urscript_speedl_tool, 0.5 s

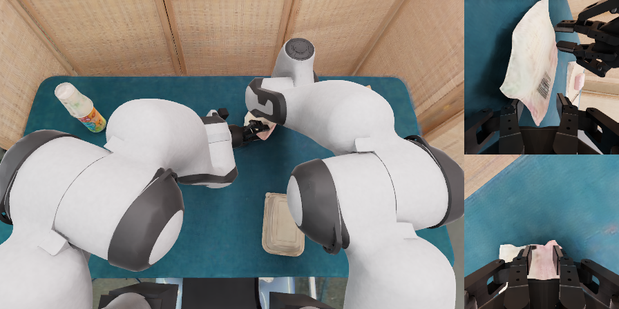R 162 831 522, 0 98 18, 83 10 -55, 28. L 101 826 396, 79 49 36, 45 -87 21, 44. Camera 864, 1 93 36, 100 -1 0

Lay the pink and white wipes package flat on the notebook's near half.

speedl(in_tool([0.000, 0.000, 0.000, 0.00, 0.00, 0.00]), a=5) # right
rq_move(172) # right
speedl(in_tool([-0.001, 0.000, -0.001, 0.00, 0.00, 0.00]), a=5) # left
rq_move(122) # left
